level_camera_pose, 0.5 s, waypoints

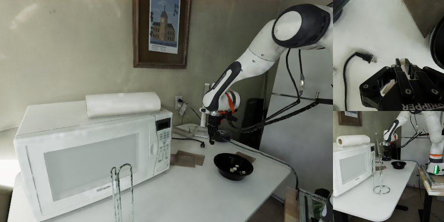R 282 434 855, 0 100 0, 8 0 -100, 18. Camera 520, 1 29 96, 100 -4 0
R571608464500600500508500400018

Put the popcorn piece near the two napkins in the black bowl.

R587609429500600500508500400018
